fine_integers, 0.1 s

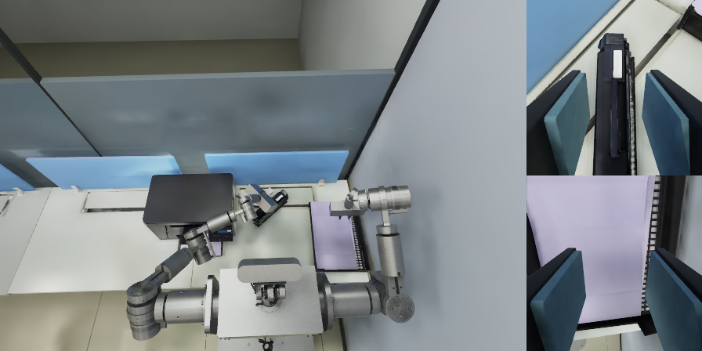R 410 -394 222, 9 -14 -99, -6 -99 14, 34. L 536 -39 202, 45 -43 -78, -75 -65 -7, 30. Camera -103 21 1447, 53 -2 -85, -3 -100 0
41021,-39421,22190,29960,-791,1422,3351,53634,-3884,20200,25186,-11853,9217,3044

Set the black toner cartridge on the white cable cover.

41020,-39427,22190,29954,-818,1435,3388,51916,-2953,23916,25139,-12007,9273,3032
